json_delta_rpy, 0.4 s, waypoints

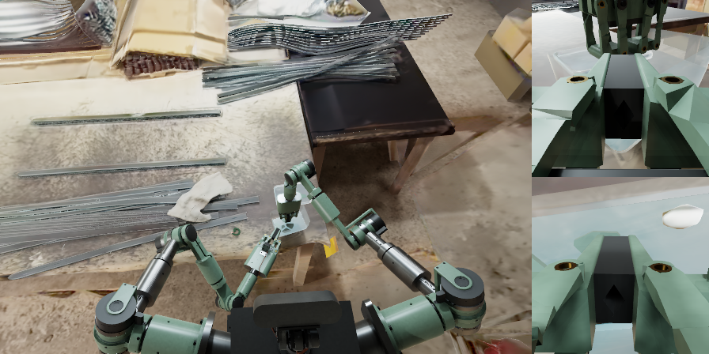R 499 -58 23, -1 0 -100, 10 -100 0, 0. L 415 -3 79, 85 -51 -12, -51 -86 1, 0. Camera -117 48 1321, 55 -1 -84, -6 -100 -2

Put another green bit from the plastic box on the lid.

{"right": {"position": {"x": 0.2, "y": -5.2, "z": 9.8}, "rotation": {"roll": -0.5, "pitch": 0.3, "yaw": -0.1}, "grip": 0.53}, "left": {"position": {"x": 0.0, "y": 0.0, "z": -0.1}}}
